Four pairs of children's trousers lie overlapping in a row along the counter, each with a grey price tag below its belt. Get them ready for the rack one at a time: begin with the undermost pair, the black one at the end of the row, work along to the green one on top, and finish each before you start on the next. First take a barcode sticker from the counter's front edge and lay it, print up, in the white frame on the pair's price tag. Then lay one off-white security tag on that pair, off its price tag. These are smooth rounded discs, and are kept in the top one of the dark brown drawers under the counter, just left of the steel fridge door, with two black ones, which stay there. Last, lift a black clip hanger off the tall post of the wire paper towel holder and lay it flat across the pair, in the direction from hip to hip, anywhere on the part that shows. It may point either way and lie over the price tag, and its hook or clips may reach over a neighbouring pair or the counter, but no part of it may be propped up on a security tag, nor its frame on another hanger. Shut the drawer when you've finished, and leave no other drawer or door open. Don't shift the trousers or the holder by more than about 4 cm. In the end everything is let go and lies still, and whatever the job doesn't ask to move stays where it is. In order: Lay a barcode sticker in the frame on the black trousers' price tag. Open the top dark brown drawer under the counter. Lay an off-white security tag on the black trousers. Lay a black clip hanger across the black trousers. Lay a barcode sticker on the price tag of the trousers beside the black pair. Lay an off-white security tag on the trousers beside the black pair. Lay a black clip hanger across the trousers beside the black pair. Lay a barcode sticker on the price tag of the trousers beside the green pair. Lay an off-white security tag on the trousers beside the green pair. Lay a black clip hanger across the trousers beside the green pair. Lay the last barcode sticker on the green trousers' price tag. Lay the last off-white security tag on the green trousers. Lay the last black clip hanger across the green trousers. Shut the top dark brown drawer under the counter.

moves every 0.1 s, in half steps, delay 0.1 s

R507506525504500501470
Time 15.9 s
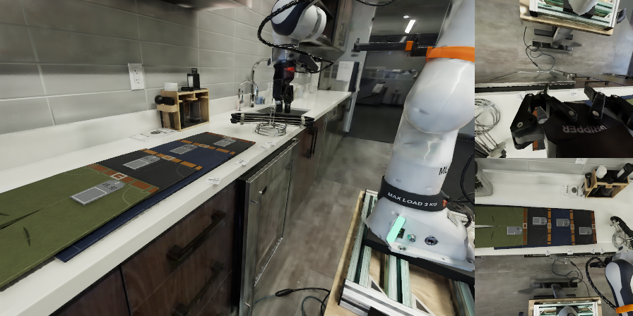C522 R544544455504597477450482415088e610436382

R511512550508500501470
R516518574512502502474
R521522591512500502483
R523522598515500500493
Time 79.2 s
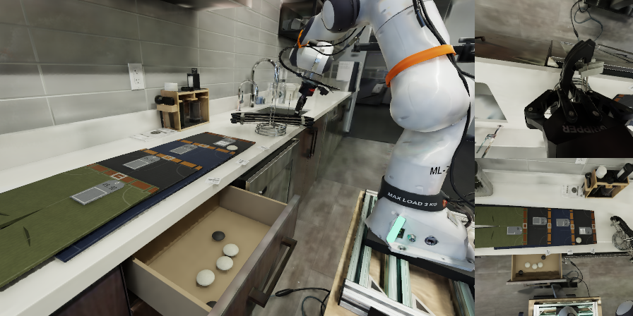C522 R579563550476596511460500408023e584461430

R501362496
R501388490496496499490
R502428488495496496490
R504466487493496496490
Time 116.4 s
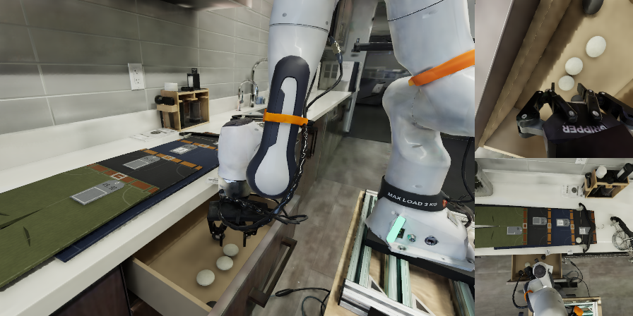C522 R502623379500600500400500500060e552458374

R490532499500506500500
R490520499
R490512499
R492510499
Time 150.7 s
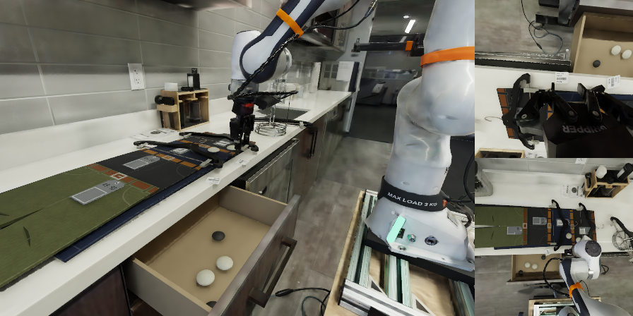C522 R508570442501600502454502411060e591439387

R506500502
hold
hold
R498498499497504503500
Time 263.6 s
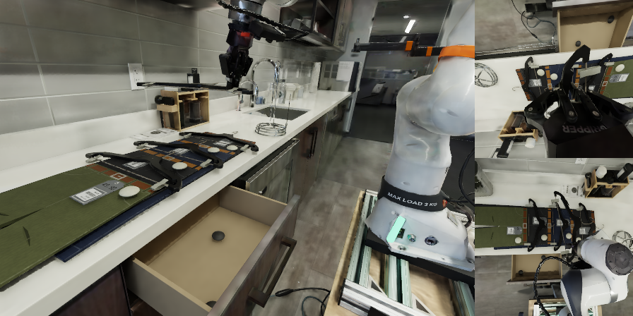C522 R497521436486598510440499420023e613436377

R436538438501506498490
R438538438500506500490
R438536438500506500490
R436536438500508500490
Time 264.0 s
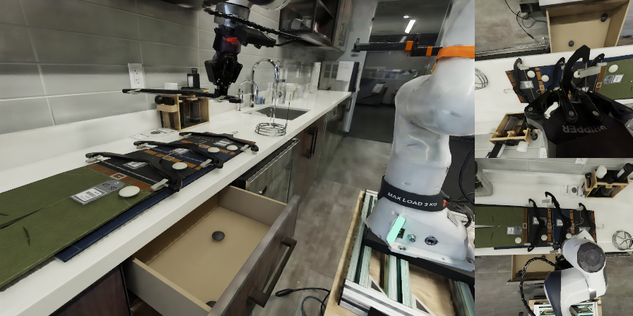C522 R488526424486598511439500421023e609436377

R436534438501508498490
R432534436501506498490
R429532440501506498490
R426532441501506498490
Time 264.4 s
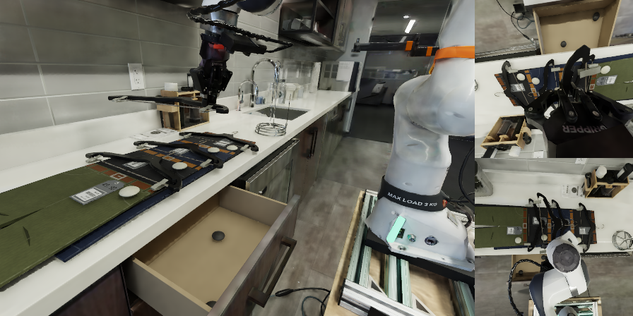C522 R481531412486598511437499422023e603436377

R426532443501508498490
R424532442501508498490
R424532442501506498490
R423534440501506498490
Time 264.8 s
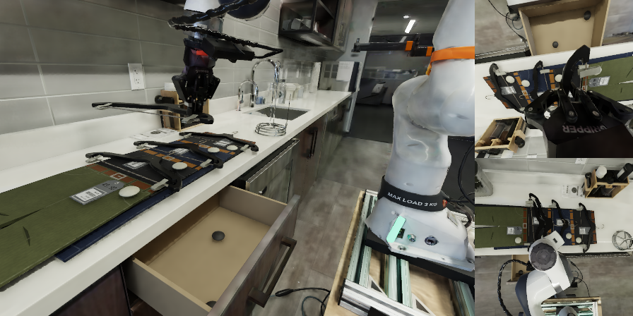C522 R473535401486598511436499423023e596437377

R423534440501506498490
R421536439501506498490
R421536437501506498490
R421536437501508498490
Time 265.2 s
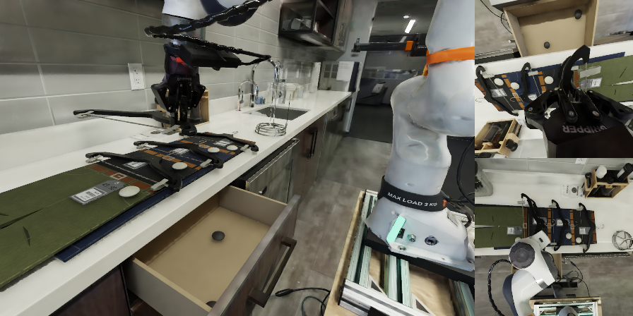C522 R464539390486598511435499424023e588439377

R421536437501508498490
R419536437501508498490
R419538437501506498490
R421538437501506498490
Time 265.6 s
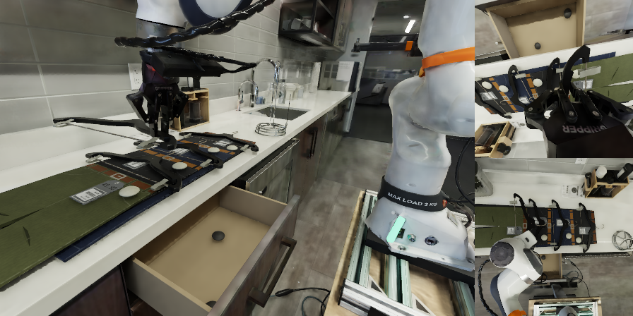C522 R456543379486598511433499425023e579441377

R421540437501506496490
R421540437501508496490
R423540438499508496490
R426540436500508494490
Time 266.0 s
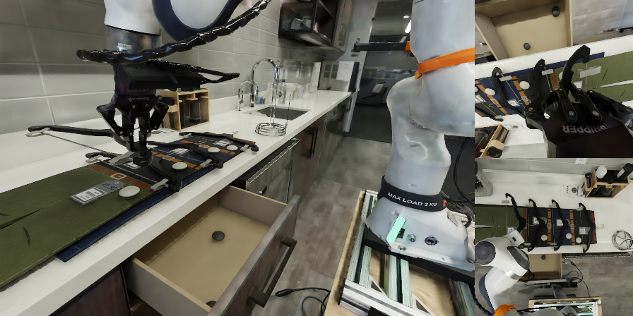C522 R446547368485598511433498426023e570445375

R427540439502508494490
R427542439502508494490
R432554443502508494490
R437566448502508492490
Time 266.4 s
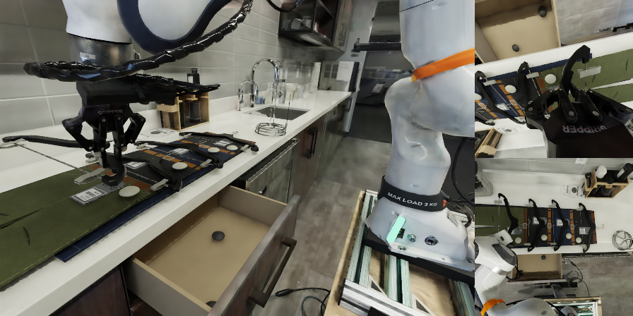C522 R438552357484598511432497427023e560451373

R450584467502506492490
R461598483502506492490
R473608500504506495490
R476610509503506497490
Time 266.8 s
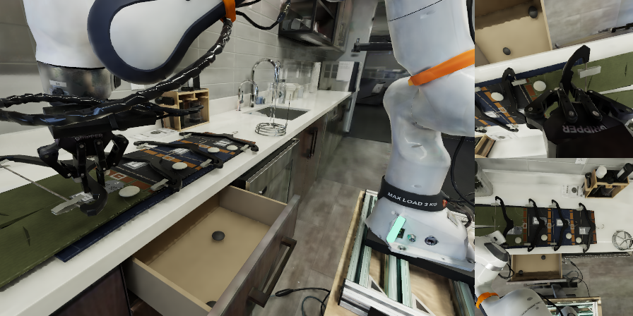C522 R433562349487599511431499428023e552458370

R479588512
R482566511
R484538512
R484520510
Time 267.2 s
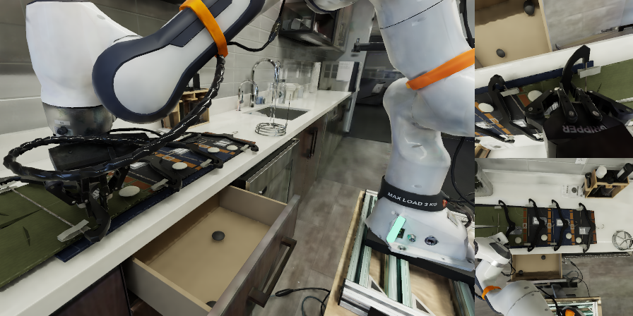C522 R432574349488599511430499428023e547463370

R486510510
R486510510
R488512511
R490514512
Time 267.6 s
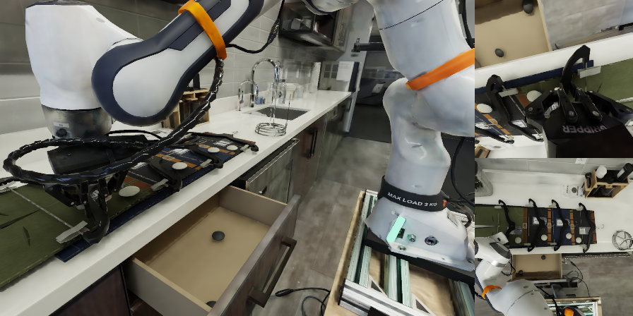C522 R431574350487599511430499429023e547464370

R494512506
R497508503
R502506501501500498514
R504506499501500498513
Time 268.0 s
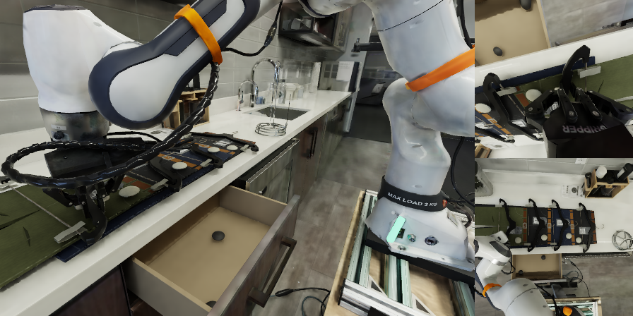C522 R430575351487598512429499430023e546465369

R506506500499500497513
R506502500501500498505
R504496501
R502494501
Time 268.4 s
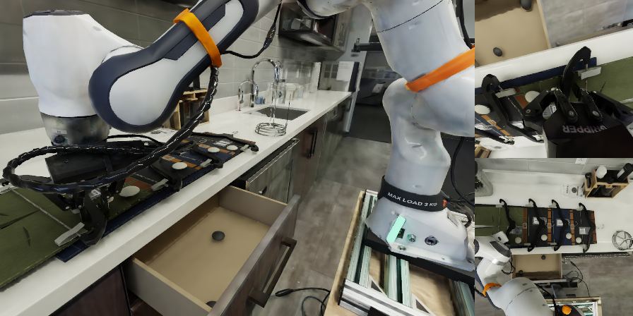C522 R430577351488598512429500430036e545465369

R502494501
R502494501
R504496501
R504496501
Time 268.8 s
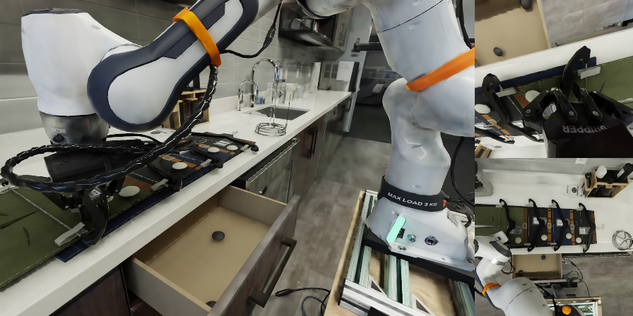C522 R430576351488598513429500430036e545465369

R504498499
R504464499
R506430500
R516402501
R528388503
R528418498
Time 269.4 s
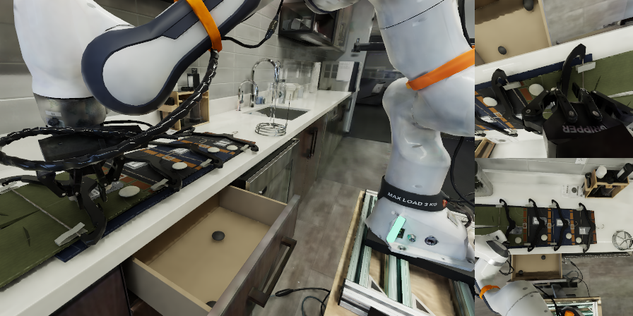C522 R430568352487598514428501430036e548463369

R527454496494496498500
R523490493493496496500
R521510492493496496500
R519514492493496496500
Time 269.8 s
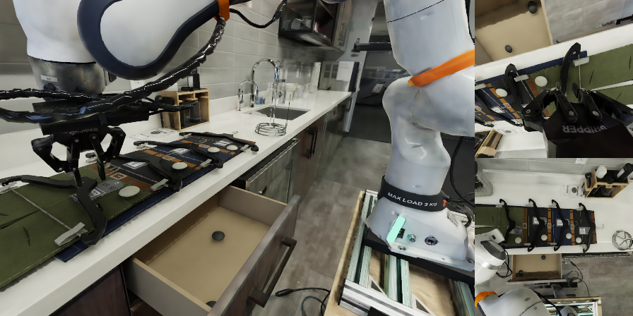C522 R431558352487598515428501431036e552458369

R515510492492496498500
R510506495494496498500
R505500497
R501496498
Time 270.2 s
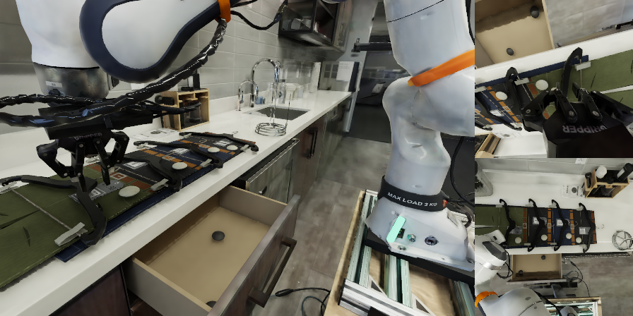C522 R433560351489598513429502430036e552458370

R498496499
hold
hold
hold
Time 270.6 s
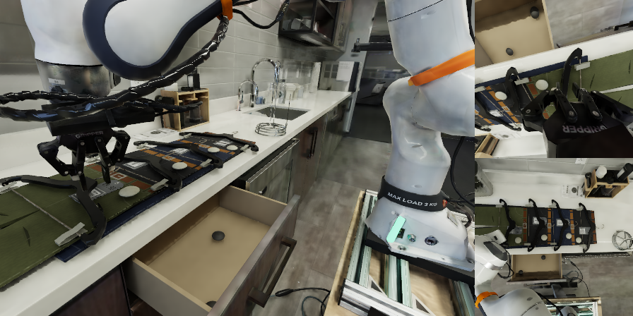C522 R433560351488599512429500429036e552458370

hold
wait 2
R512502502504486493492
R527506507509472486492
R541508511513462479495
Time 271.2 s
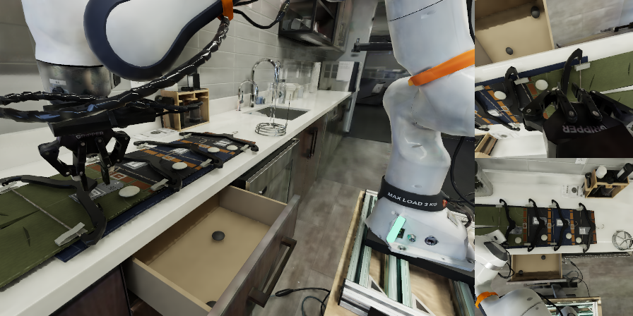C522 R434560351488599512432501427030e552458370

R550506516517456474500
R553504519519454474500
R552500523521452475500
R551500525521452473500
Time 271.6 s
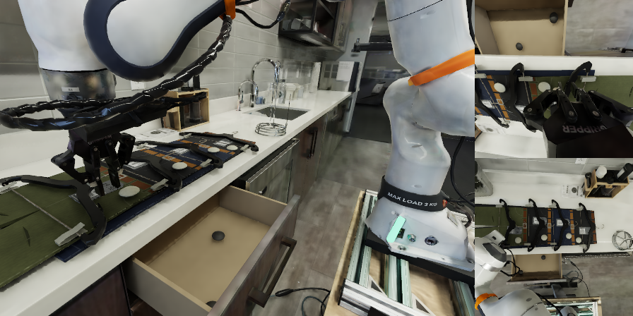C522 R440562351496599515450511414028e553457370

R552500527521452473500
R550500527523452474500
R550500528522452476500
R548498528522452476500
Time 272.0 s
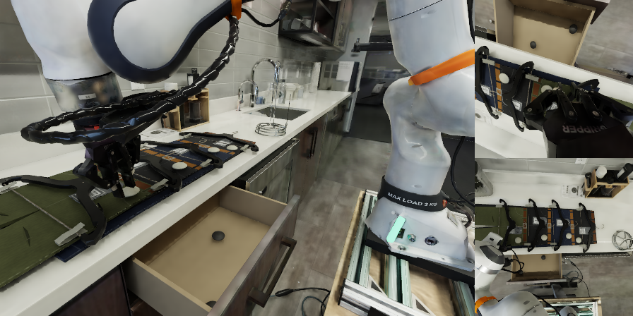C522 R447563352505597522475522406028e553457369

R550498528522452476500
R548496528522452476500
R548496528522450476500
R548494526524450476500
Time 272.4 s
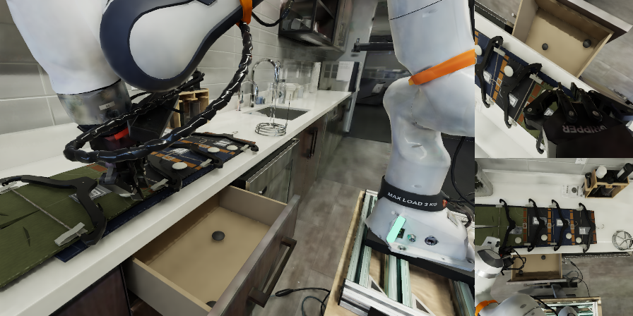C522 R454565354510595530502530405028e554456369

R547494525524450476500
R547494523524450476500
R545494523524450478500
R543494522524452478500
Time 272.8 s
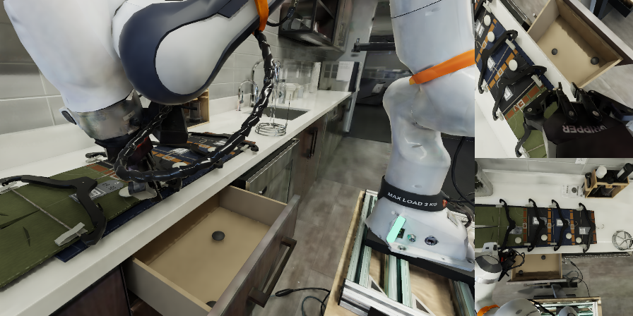C522 R462567356513591540530535411028e556455368

R542492520524452478500
R542492520524450478500
R541490517524450478500
R539490517524450478500
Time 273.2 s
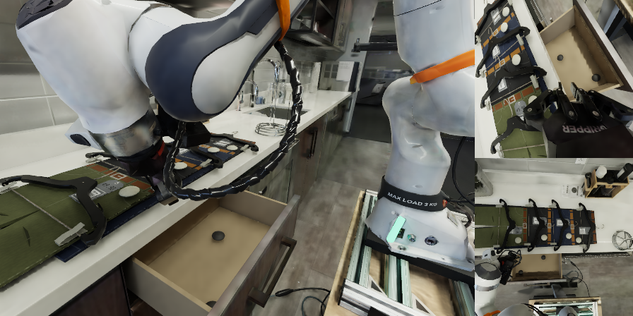C522 R469569356512586549555536424028e558454367

R538490514524450478500
R543492511524456485500
R548494509523462488500
R560498504521476500500
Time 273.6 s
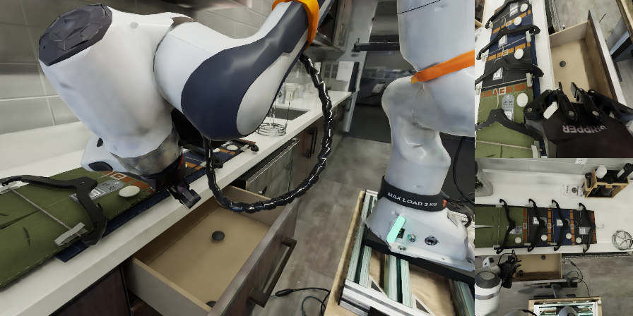C522 R476571356510581558575533442028e560452365

R568502498518484508500
R573506490518492516500
R571510483516496522500
R569514474515498526500
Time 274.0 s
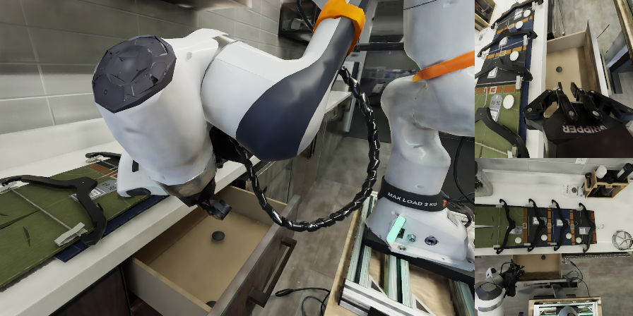C522 R488574355506576564580535450028e564449363

R564516470513498525500
R561518467513498525500
R558518464511498525500
R556520463510498526500
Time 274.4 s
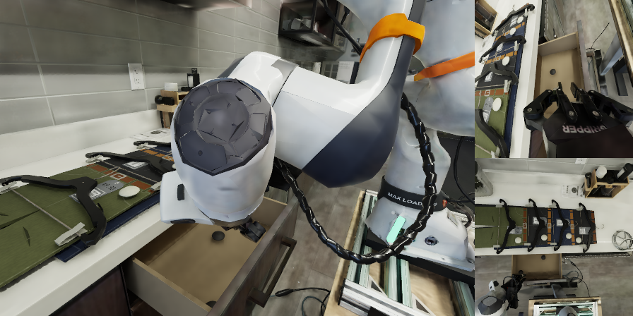C522 R501578349502573568577542453028e568448361

R555520461510498526500
R553520460510498526500
R553520458510498526500
R551526459510498526500
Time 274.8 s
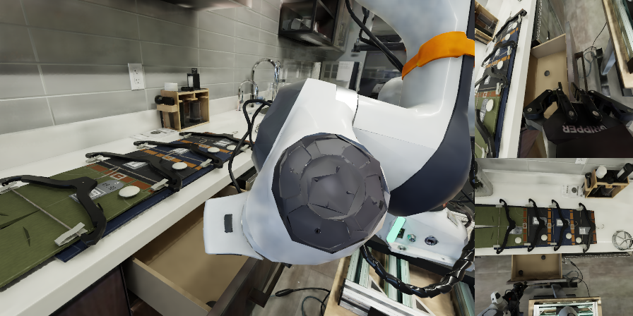C522 R514583344497570571574550455028e570448357

R548534461510498526500
R543550472508494528500
R536562478504490528500
R525570489499488529500
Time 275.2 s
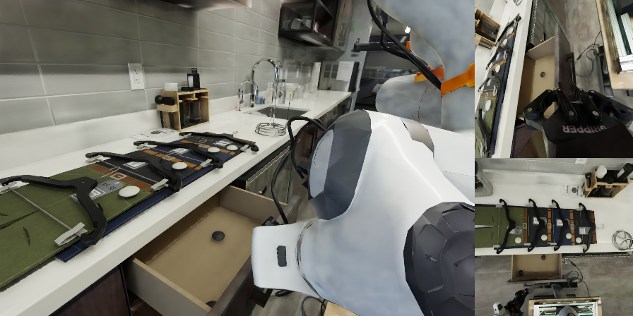C522 R525589339490567574570557458028e570449353

R512570495496488526500
R503560499495490523500
R491542495494492519500
R485534493495494517500
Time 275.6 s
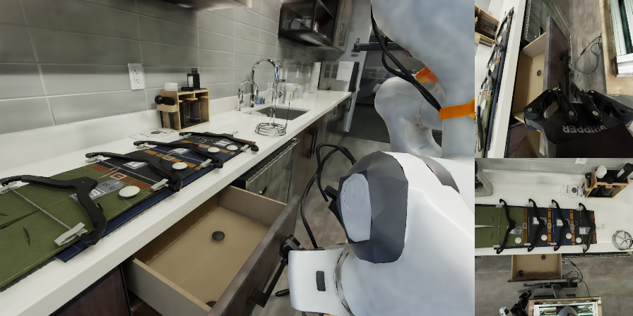C522 R531598340481566572567563461028e568451350

R482528492495494517500
R482528490496494518500
R484526491497494516500
R485526489496494513500
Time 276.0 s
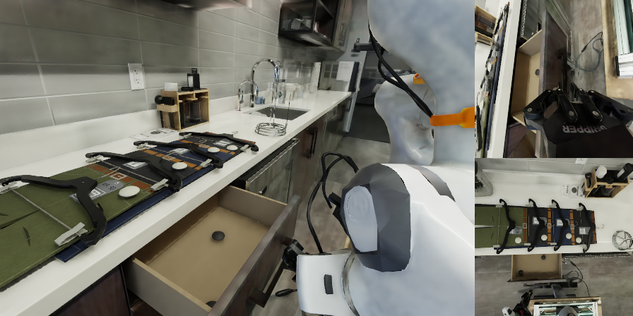C522 R532602341477567571566564461028e566452349

R483524488496494513500
R482524490496494513500
R482524490495494515500
R480518490496496513500
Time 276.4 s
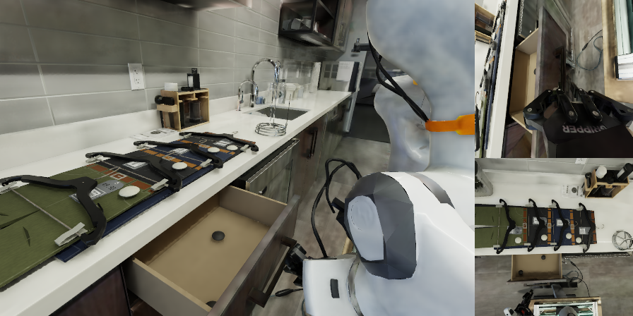C522 R533605342474567570565565462028e565454348

R479514487496496511500
R477508486498496512500
R475506486499496510500
R475504486499496510500
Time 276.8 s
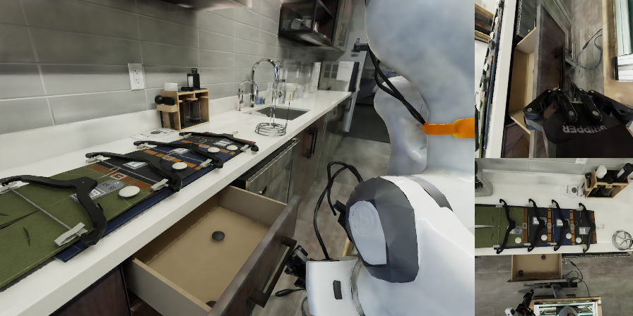C522 R533607342473567569565566462028e564454347

R475504486499498510500
R477504486498498508500
R483506486498500506500
R488504490
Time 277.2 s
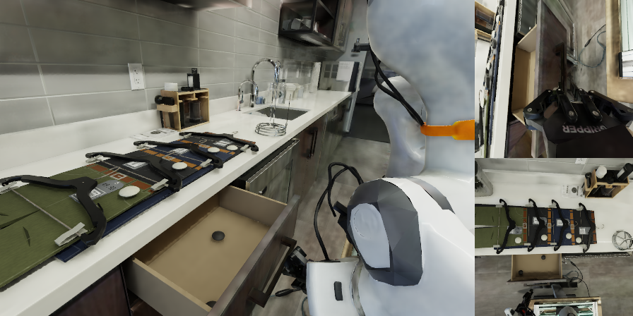C522 R531607341470566569563568462028e565455346

R494504494
hold
hold
hold
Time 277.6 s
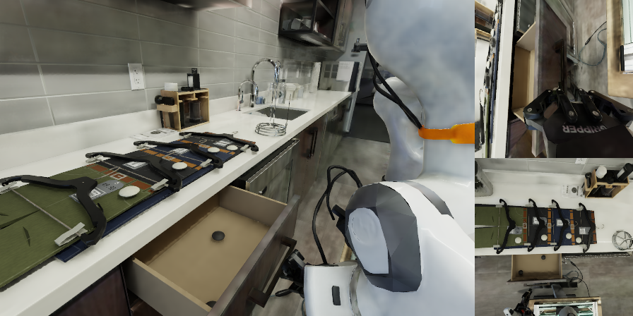C522 R530607340469566568562568462028e564455346

hold
R501498503
R501498503
R501498503
R501498503
R501498503
R501498503
R495510517
R489520528
R490524530
R492530531
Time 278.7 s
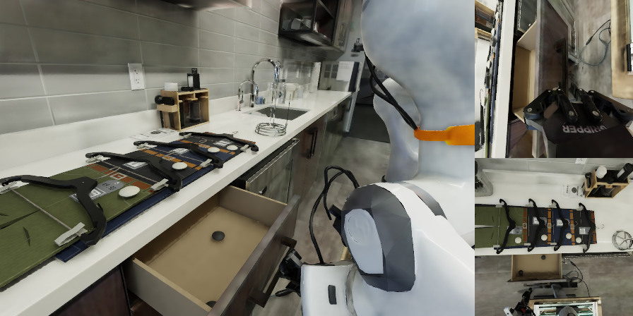C522 R529608342469566569562569462028e563456346

R496530526
R495528522
R496526518
R498524514
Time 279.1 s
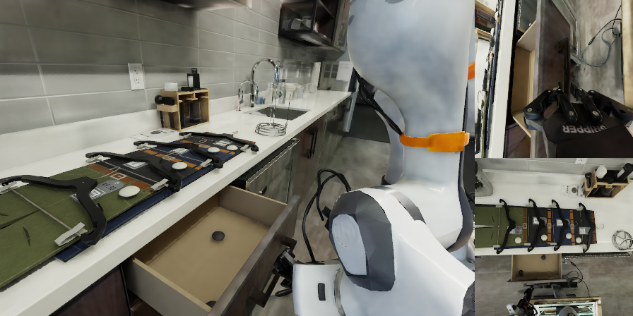C522 R527611346468565569562570464028e560458345

R499520510
R499520508
R497520510
R497520510
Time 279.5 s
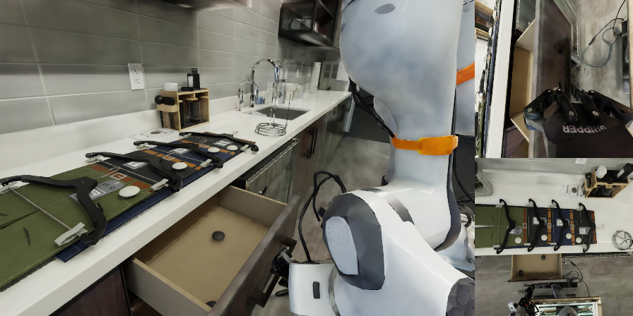C522 R527613348468565569562570464028e559459345

R498516506
R501514503
R500512500
R501510498
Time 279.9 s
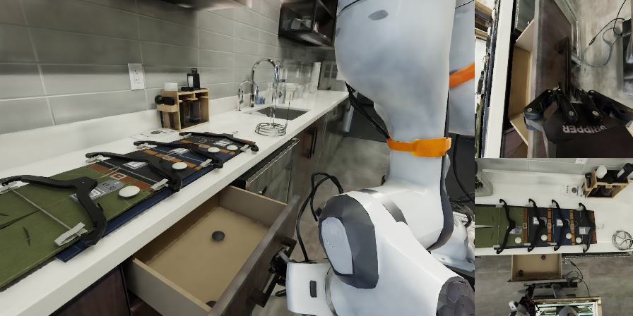C522 R526614349468565570562570464028e558460346

R501510498
R501510498
R500508500496500499472
R500506500498500499472
R502504501498500499476
